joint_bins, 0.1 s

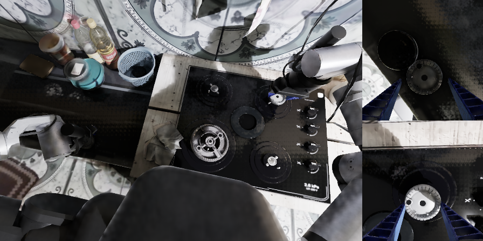R joints -84 -60 64 -60 -87 82 -69, 521 -317 154, 21 0 -98, 0 -100 0, 65. L joints -18 106 -53 -130 53 51 -27, 219 438 25, 15 24 -96, 86 -51 1, 86. Camera 139 -1 800, 31 6 -95, 19 -98 0

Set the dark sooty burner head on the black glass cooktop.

130 129 129 128 129 125 128 129 128 126 128 129 127 128 128 203
